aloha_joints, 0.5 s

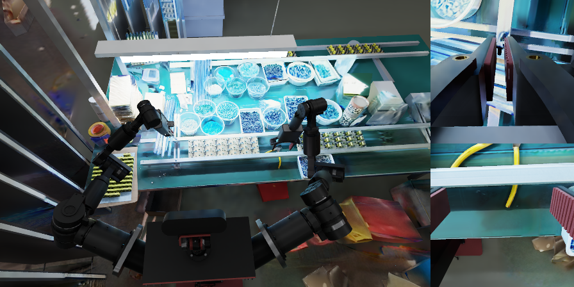R joints -69 61 126 -111 44 141 16, 454 -432 138, 3 1 -100, -1 -100 -1, 86. L joints 20 81 -63 -77 -44 108 21, 564 163 165, 23 -15 -96, -97 -14 -21, 7. Camera -151 -43 1285, 50 -3 -87, -5 -100 0
[0.344, 1.421, -1.107, -1.353, -0.762, 1.893, 0.373, 0.08, -1.199, 1.060, 2.195, -1.932, 0.766, 2.469, 0.276, 1.00]

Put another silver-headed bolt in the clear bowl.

[0.266, 1.557, -1.034, -0.874, -0.646, 1.464, 0.414, 0.00, -1.199, 1.060, 2.195, -1.932, 0.766, 2.469, 0.276, 1.00]
